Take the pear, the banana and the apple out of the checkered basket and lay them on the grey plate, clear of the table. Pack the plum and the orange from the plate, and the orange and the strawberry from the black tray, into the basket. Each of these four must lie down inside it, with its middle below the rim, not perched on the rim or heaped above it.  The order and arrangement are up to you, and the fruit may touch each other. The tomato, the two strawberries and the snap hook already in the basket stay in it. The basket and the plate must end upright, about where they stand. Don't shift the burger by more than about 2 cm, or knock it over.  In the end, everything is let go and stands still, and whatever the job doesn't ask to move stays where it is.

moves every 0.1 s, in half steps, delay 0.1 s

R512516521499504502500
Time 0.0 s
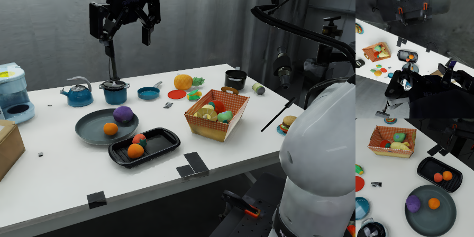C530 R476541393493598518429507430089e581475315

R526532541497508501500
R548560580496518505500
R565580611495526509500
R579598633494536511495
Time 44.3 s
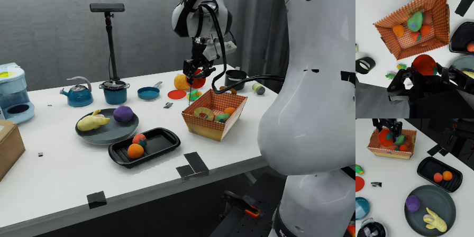C530 R516603505489598518425504434073e546490388

R336514430488454492490
R336518435488452492490
R334522442488450492490
R332530448490448492490
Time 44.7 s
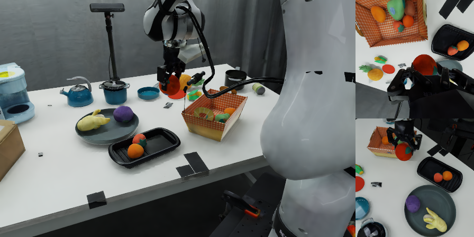C530 R491604492490599511442503419073e539490386

R330538454491446490490
R331548456491446490490
R328552459491446490490
R327558461491448490490
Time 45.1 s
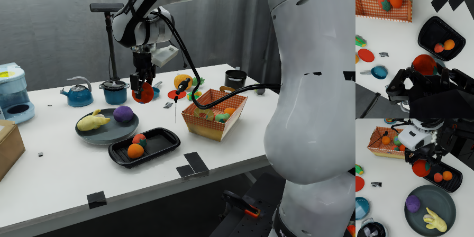C530 R467608481494600505463503407073e531495386

R327564463493452491490
R334578466492456493490
R340590468494460494490
R373606488493468495490
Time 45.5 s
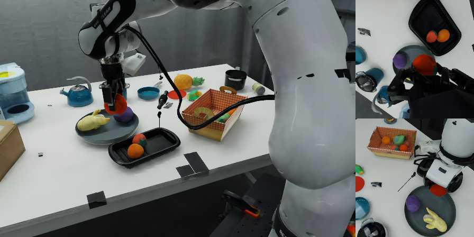C530 R443615472499600502483502401073e520505389

R403616505494474498490
R440606520496482501490
R466590524495488502490
R479566523495492502490
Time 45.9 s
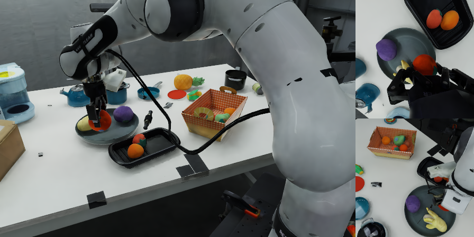C530 R430630468502600501493502400073e511519391

R483548519497494503490
R487530514496494505490
R488518511496494505490
R492512506496494505490
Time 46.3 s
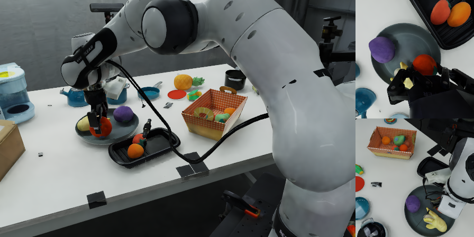C530 R430636469502600501493501400073e509525393

R494510504496492505490
R495510502496492505516
R495510502496494505516
R493510502496494505516
